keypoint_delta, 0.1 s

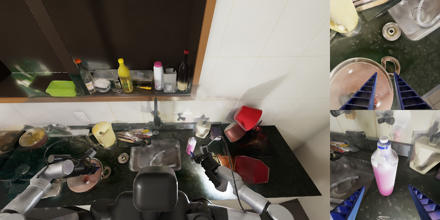R 226 951 466, -32 43 85, 94 0 35, 87. L -439 926 341, 25 87 43, 86 0 -52, 35. Camera 1107, 0 75 67, 100 0 0

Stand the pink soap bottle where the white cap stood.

done
